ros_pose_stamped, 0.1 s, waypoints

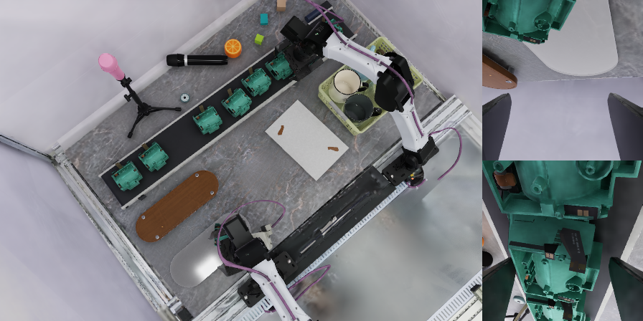R 502 -177 76, 24 -2 -97, -97 3 -24, 82. L 162 371 99, 21 26 -94, -93 34 -11, 82. Camera 138 300 1402, 15 -12 -98, -62 -78 0
right_pose: {position: {x: 0.5018, y: -0.1772, z: 0.0761}, orientation: {x: -0.690, y: 0.713, z: -0.091, w: 0.080}}
right_gripper: {position: 0.0824}
left_pose: {position: {x: 0.1624, y: 0.3707, z: 0.0991}, orientation: {x: -0.573, y: 0.802, z: 0.047, w: 0.162}}
left_gripper: {position: 0.0824}

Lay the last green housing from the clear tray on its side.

right_pose: {position: {x: 0.5018, y: -0.1748, z: 0.0793}, orientation: {x: -0.695, y: 0.709, z: -0.087, w: 0.083}}
right_gripper: {position: 0.0831}
left_pose: {position: {x: 0.1695, y: 0.3395, z: 0.1091}, orientation: {x: -0.499, y: 0.853, z: 0.029, w: 0.151}}
left_gripper: {position: 0.0828}
